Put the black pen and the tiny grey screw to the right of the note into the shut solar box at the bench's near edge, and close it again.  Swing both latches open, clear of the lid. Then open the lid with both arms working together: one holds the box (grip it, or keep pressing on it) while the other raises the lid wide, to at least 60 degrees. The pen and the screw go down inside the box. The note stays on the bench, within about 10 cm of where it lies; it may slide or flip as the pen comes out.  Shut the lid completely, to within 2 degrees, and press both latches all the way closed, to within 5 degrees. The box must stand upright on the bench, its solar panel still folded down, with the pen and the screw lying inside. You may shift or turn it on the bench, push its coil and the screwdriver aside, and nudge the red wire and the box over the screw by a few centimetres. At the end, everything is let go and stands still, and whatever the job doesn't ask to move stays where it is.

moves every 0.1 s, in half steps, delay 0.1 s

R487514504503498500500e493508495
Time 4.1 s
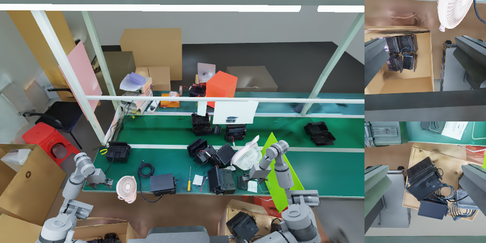C547 R609787378498600500600502502076e644752338 L374785373500600501600500503075e347754334

R447546513511494498500e471530486
R399580523521488497500e446554474
R348594521531480501500e425570457
R311584511538474506500e416574441
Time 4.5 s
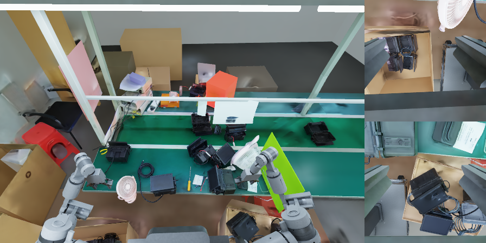C547 R595799383500599513600499508076e638759334 L374785373500600501600500503075e347754334

R287556493542470513500e412570434
R293524476540472520500e423558432
R324498466532476520500e439542442
R384490471518482513500e458524466
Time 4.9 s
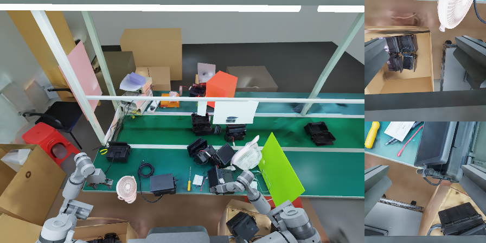C547 R553808381485590541596504527076e622772321 L374785373500600501600500503075e347754334

R454496483505492506500e482508487
R489498494
R496500496
R496502496
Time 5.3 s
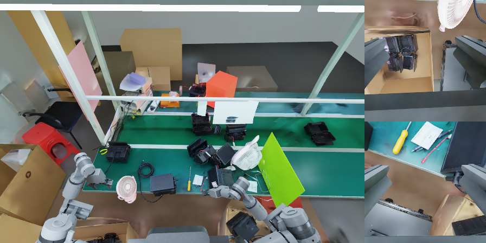C547 R543807379478586546594507533076e618775317 L374785373500600501600500503075e347754334

R496502496
R497500497
R493502501e496500501
R480512508504500502500e493502495
R463522515508502503500e492506488
R447532522513500505500e486508485
R431538523515496505500e485510478
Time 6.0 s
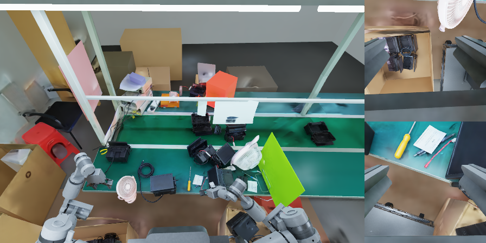C547 R538810382478584550594506532076e617776315 L374785373500600501600500503075e347754334

R421542518520494506500e481512477
R408542512524490508500e483512475
R400544497525484507500e480512475
R395540483525480507500e480510475
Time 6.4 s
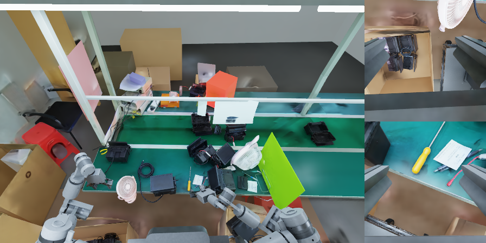C547 R520819386470574561592506538076e613778310 L374785373500600501600500503075e347754334

R392534472525478507500e478510476
R396530455522476507500e481508477
R403526445520472506500e487506480
R419520444515474505500e489506483
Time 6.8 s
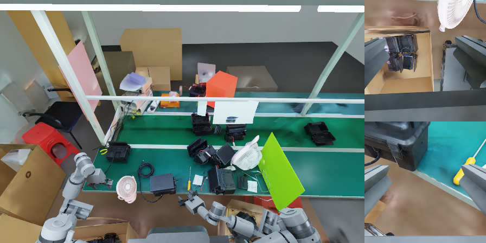C547 R497826379456561566584502554076e610780305 L374785373500600501600500503075e347754334

R438514454511482506500e491504487
R464508470506490503500e493502493
R488504490e499500499
hold
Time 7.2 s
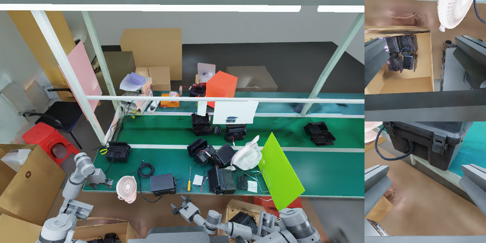C547 R486829370447555564577500564076e608781303 L374785373500600501600500503075e347754334

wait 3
L503502500e503502500
L507510499500496506500e511504500
L514520498501492513500e520508501
L524528497503490519500e531514501
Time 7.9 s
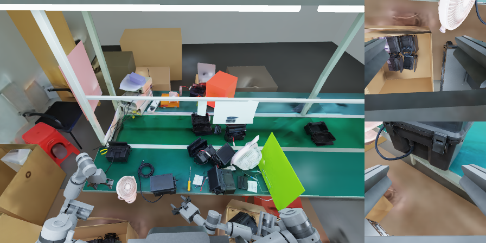C547 R486830370447555564577500564076e608781303 L375786374497600501600503505075e349755334

L531532496506490521500e540516502
L541534495509490524500e548520499
L551534494515488525500e555522498
L564530493520490522500e561522495
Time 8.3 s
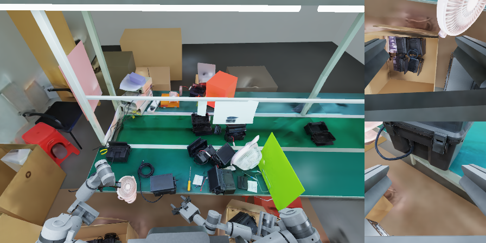C547 R486830370447555564577500564076e608781303 L382793373480598506597519515075e358758334

L574526492526494519500e565522491
L582518492529494514500e570522487
L591512487532496508500e573520487
L598504483537500504500e571518483
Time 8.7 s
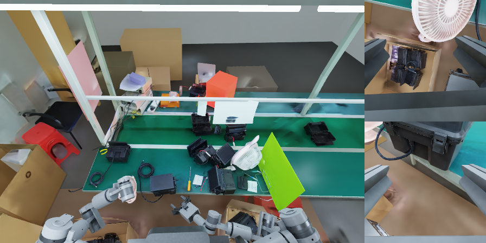C547 R486830370447555564577500564076e608781303 L399797371466591524592527527075e372763332

L600498479535502500500e570516482
L600492476533502494500e566514480
L595488473530502488500e559512478
L585486471526504487500e549510479
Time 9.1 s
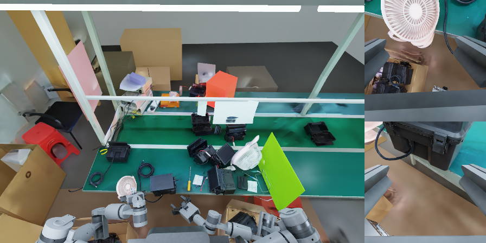C547 R486830370447555564577500564076e608781303 L420796367468582547593517534075e386766329

L570486473522504488500e540506482
L550488478516504491500e529504487
L529494487507502493500e514502492
L510498496e506502497
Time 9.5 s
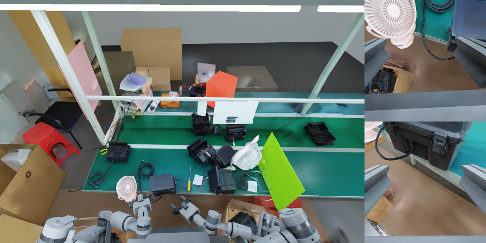C547 R486830370447555564577500564076e608781303 L433794362476577559594504533075e394767325

hold
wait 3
L501504504503500500500e496500501
L505514520511500500500e484500501
L511526539523502501500e470502503
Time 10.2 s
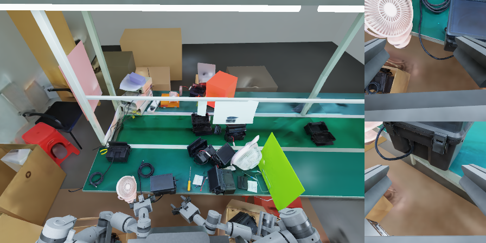C547 R486830370447555564577500564076e608781303 L435794362477576561594502533075e394767325

L515536552530506500500e457500504
L519546559535514500500e446500503
L523554558540522502500e439500502
L526564546537532501500e436498499
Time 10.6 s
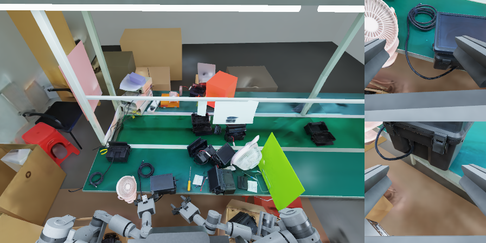C547 R486830370447555564577500564076e608781303 L439803374483559579596494526075e385768326

L526574528531540504500e434496499
L527584502524544508500e439496496
L519588482515544511500e446496495
L511584471508542509500e451494497
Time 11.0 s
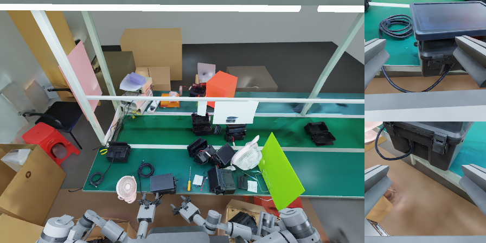C547 R486830370447555564577500564076e608781303 L445819378507540591600494495075e372767325

L503570470504532507500e462494497
L498544477501518507500e479498495
L498516491500508503500e490498498
hold
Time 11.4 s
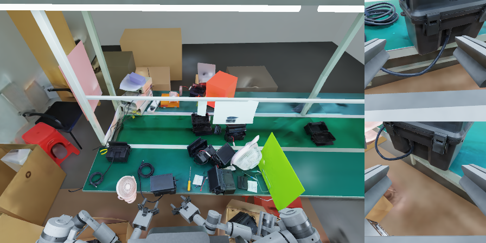C547 R486830370447555564577500564076e608781303 L445831373523538590597500475075e365766324

hold
hold
hold
R495504507500500500460 L500502506503500500488
